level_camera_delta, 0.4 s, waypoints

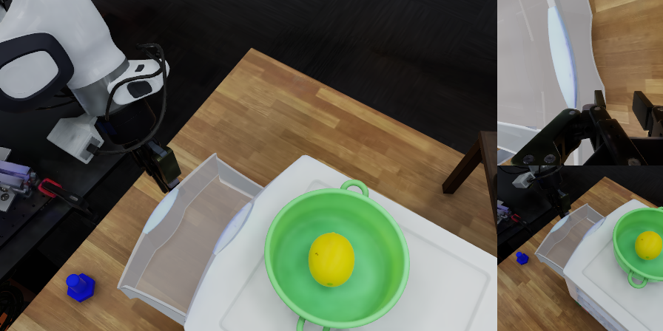R -125 708 346, 39 82 -42, -60 57 56, 36. Camera 873, 0 88 48, 100 0 0

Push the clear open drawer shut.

R580489478480508477501
